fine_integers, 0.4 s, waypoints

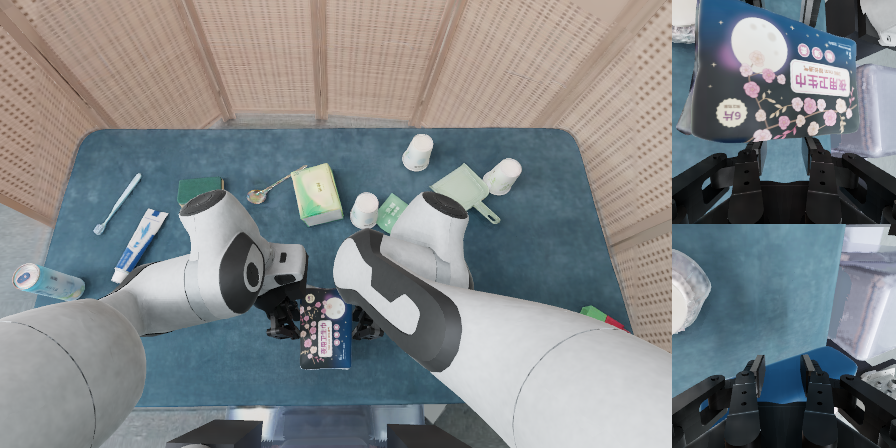R 304 -66 118, -42 32 -85, -90 -2 43, 32. L 302 58 119, -41 -33 -85, -90 -1 44, 32. Camera 230 -18 856, 36 0 -93, 2 -100 1
30417,-6580,11770,20249,-21331,-8239,3249,30221,5816,11866,19123,-17488,-1062,3248

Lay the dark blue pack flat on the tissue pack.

41393,-5345,13770,20268,-20456,-8264,3264,40197,7030,14866,19627,-16728,-1346,3264
